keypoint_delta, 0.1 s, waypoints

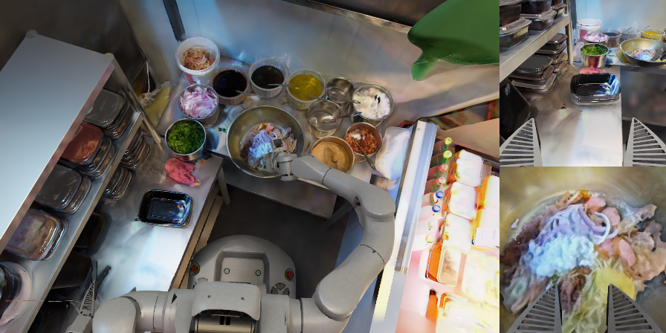R 98 1367 534, -9 90 43, 98 0 20, 62. L -431 1129 7, 11 57 82, 99 0 -14, 119. Camera 1407, 0 94 34, 100 0 0

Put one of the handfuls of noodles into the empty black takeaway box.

R499510501497501496506501499 L499501499502498502501499501
